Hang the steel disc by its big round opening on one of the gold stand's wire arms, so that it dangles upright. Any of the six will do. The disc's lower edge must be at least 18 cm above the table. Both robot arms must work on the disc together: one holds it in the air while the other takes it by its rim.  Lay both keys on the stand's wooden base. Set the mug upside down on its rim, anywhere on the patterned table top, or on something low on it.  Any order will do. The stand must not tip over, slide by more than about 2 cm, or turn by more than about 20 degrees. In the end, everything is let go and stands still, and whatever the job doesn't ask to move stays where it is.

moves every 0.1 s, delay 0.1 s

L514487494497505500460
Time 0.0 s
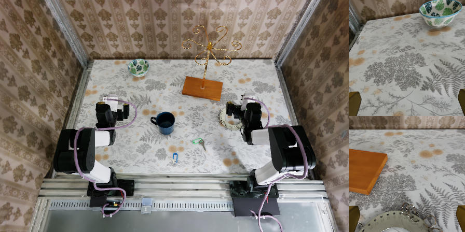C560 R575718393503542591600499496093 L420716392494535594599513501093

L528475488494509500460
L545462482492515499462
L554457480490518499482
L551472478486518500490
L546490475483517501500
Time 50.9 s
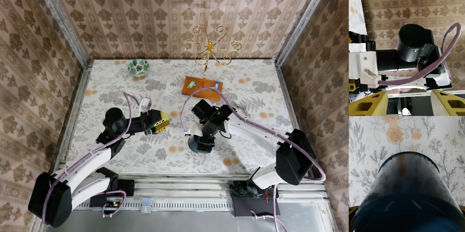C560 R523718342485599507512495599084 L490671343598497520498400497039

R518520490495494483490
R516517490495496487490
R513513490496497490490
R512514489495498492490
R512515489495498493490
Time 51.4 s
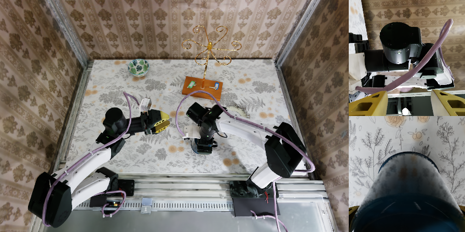C560 R525723342495600506507494600084 L490671343598497520498400497039

R512517489495498493490
R512520489495499493490
R512522489495499493490
R511519489495499494490
R510515490496499494490
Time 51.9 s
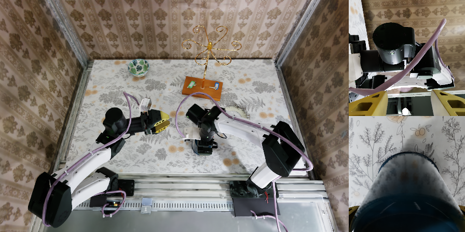C560 R525726341497600505506495600084 L490671343598497520498400497039

R509512490496499495490
R510511489496499495490
R510512489495499494490
R511512488495499494490
R509509490496499495490
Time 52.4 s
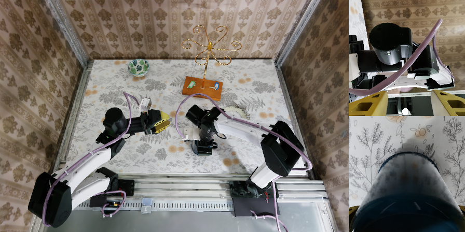C560 R525727341497600505506495600084 L490671343598497520498400497039

R509507491496499496514
R509507492496500496509
R508506492496500496509
R505503495497500497500
R503500496
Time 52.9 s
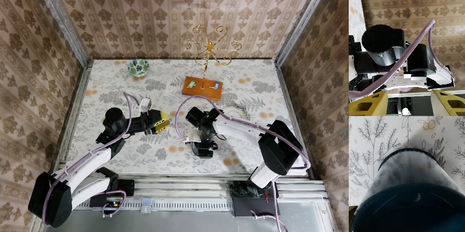C560 R527729340500600503505497600092 L490671343598497520498400497039

R503499496
R503499497
R502499497
R501499498
hold
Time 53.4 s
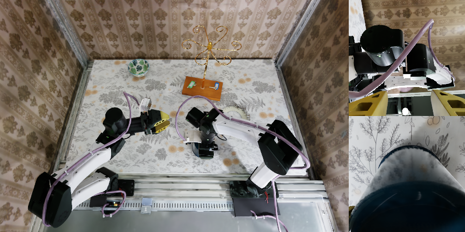C560 R528729339501600502505498600092 L490671343598497520498400497039

hold
R498499501
R498499501
R498499501
R498499501
R498499502
R499499502
R499499502
R499499502
R499499502
R499499502
R499499502
R499499502
R499499502
R499499502
R499499502
R498499501
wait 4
R500490500
R500479500
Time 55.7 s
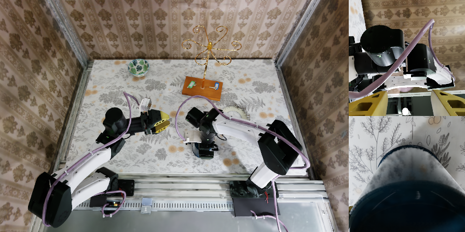C560 R528729339502600502505498600092 L490671343598497520498400497039

R501468500
R503462498
R512456500499500500500
R521451503498500501500
R533464509498500502472
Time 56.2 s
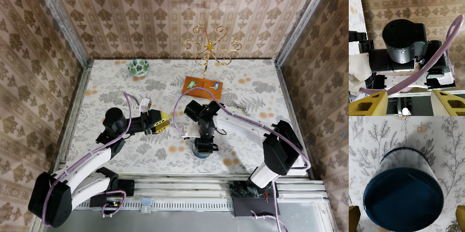C560 R527716342501600502505497600092 L490671343598497520498400497039

R541480513496499503472
R543495513495498504484
R539505513495496506500
R535510513496495507500
R533515512497494508500
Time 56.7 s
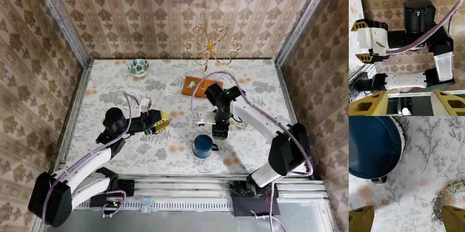C560 R544712352498600500509501600065 L490671343598497520498400497039

R519512507498494508500
R516515511500495508500
R517519514501495509500
R524525519501496509500
R518522514501497508500
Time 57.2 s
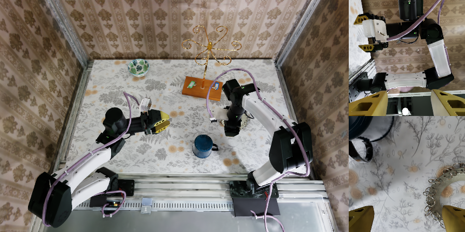C560 R556716357493600498508502600065 L490671343598497520498400497039

R514523514502496508500
R512524514503496508500
R515526515502497508500
R515525514502498507500
R507518509502497507500
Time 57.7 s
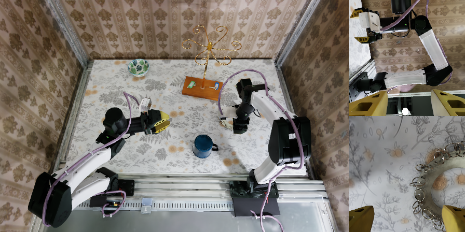C560 R564722363489599499507502600065 L490671343598497520498400497039

R503516507503497506500
R502516505502498506500
R503517504501499506500
R503516502501499505500
R502515502501499505500
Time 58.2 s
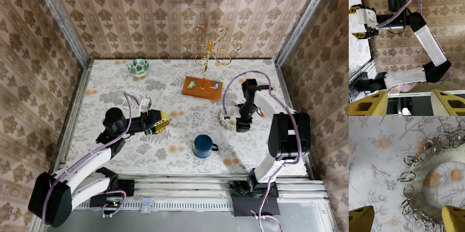C560 R568726367486599501505499600065 L490671343598497520498400497039

R501514501501499505500
R501514501500500505500
R501514501500500505500
R500512499500500505500
R498510498500500505500
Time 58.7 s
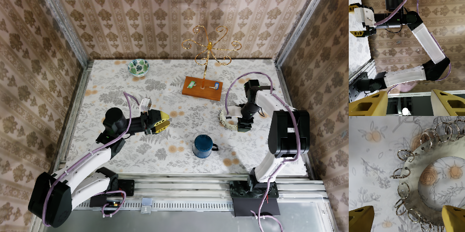C560 R569729368485599502504499600065 L490671343598497520498400497039

R497508497500500504500
R496508496500500504500
R496508496500500504500
R496508495500500504500
R497506496500500503500
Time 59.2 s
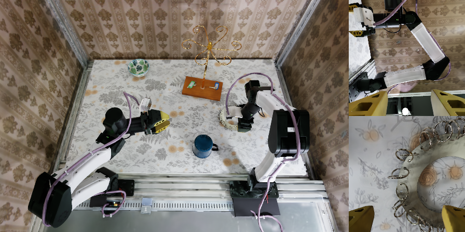C560 R569730367483599502504499600065 L490671343598497520498400497039

R498502499
R499500502
hold
hold
hold
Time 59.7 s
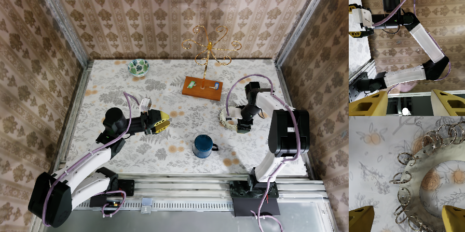C560 R569731368481598503504498600065 L490671343598497520498400497039

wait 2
R500508498
R499515498
R499517499
R499517502500500500500
R498515504
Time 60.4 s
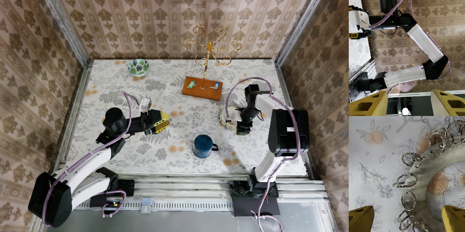C560 R569734366481598502504499600065 L490671343598497520498400497039

R498514503
R498511502
R498511502
R498511502
R498512501
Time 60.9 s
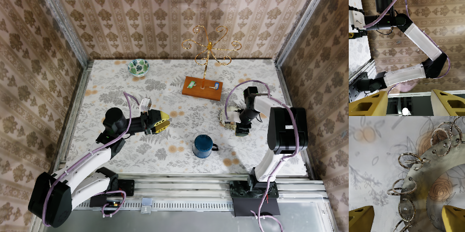C560 R569739367481598503504498600065 L490671343598497520498400497039

R498511501
R498508501
R498505501
R498504501
R498504501
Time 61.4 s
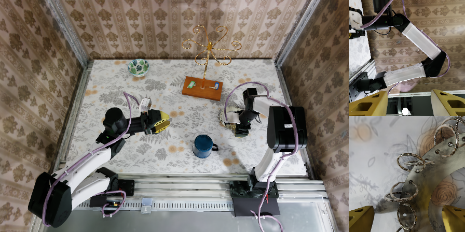C560 R569741367481598503504498600065 L490671343598497520498400497039

R498504501
R498504501
R498504501
R498504501
R498504501499500500460
R498504501499500500460
R498504502500500500460
R499504502499500500472
R499504502499500500473
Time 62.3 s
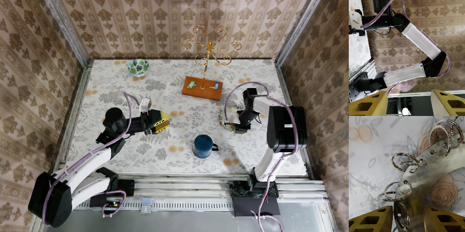C560 R568741367481598502504498600028 L490671343598497520498400497039

R499504501499500500473
R499493501
R499482501
R499469501
R499457501
R499450502
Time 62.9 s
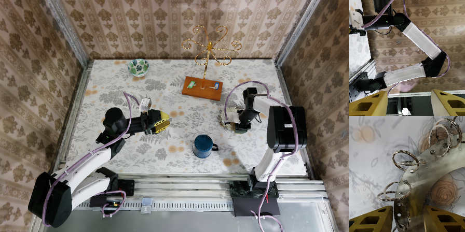C560 R568738367481598501504500600028 L490671343598497520498400497039

R499448499
R499459496
R499471494
R499479494
R499481496
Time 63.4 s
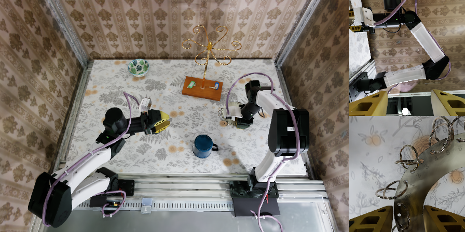C560 R568730368481598501504500600028 L490671343598497520498400497039

R499481499
R499481500
R499483501
R499488500
R500495499
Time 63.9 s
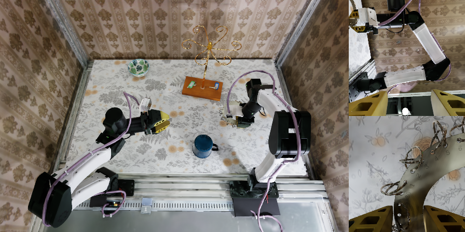C560 R568725368481598502504499600028 L490671343598497520498400497039

hold
hold
hold
hold
hold
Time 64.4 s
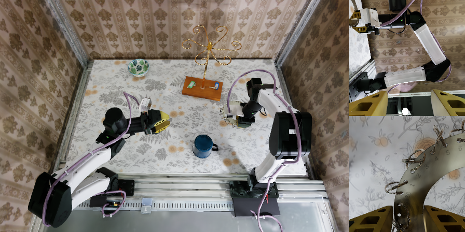C560 R568725367481598501504500600028 L490671343598497520498400497039

hold
hold
hold
hold
hold
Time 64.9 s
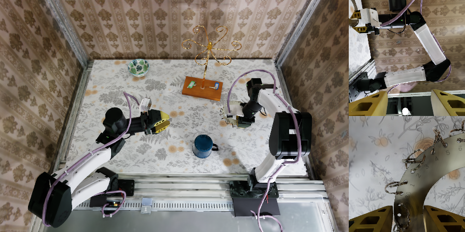C560 R568725367481598501504500600028 L490671343598497520498400497039

hold
hold
hold
hold
hold
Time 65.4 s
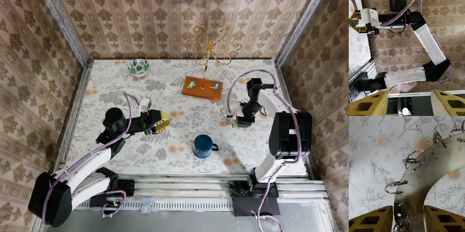C560 R568725367481598501504499600028 L490671343598497520498400497039

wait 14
R491499504505499502490 L485501497
R482497508511497503490 L470502495501499500500
R479496508512497504490 L466502494
R470493507516495506490 L478505503504497505500
R466488510520495508490 L493509516507496509500
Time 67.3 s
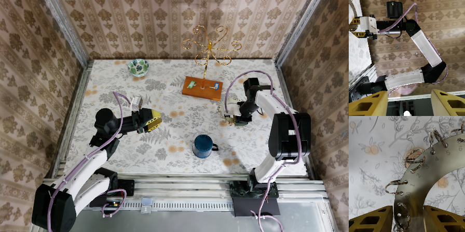C560 R564725370479597508500492600028 L482669344597495524497400493040

R461485514524494510490 L502510530510493514500
R458484518526494512490 L505504539516490516500
R458484521527493513490 L507503543518489518500
R457483522527493514490 L507505543518488520500
R457481524528492514490 L508507542518490523500
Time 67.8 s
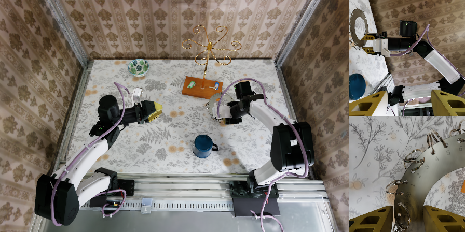C560 R549722374467589530491465593028 L484669357595507531515404477040

R456478525529492515490 L506508542517490524500
R456476526529491516490 L505510540516492526500
R456473526530490517490 L504511539515493526500
R456471526530490517490 L504512537515495527500
R455471526530489517490 L504512535514497528500
